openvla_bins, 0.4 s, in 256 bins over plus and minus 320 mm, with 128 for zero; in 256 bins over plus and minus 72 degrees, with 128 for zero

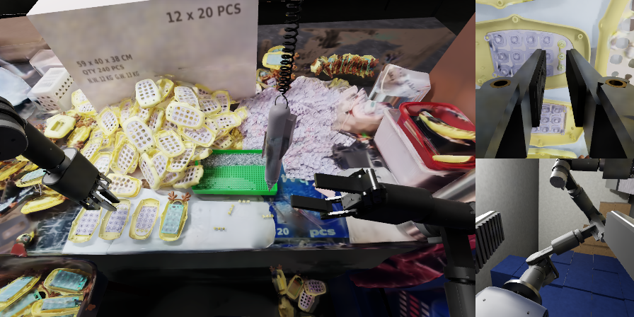R 103 52 346, -98 -16 -15, -21 52 83, 72. L -345 124 603, 9 58 81, 5 -81 58, 16. Camera 597, -4 -57 -82

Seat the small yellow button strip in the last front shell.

128 128 128 128 128 128 255 139 127 114 132 151 163 55
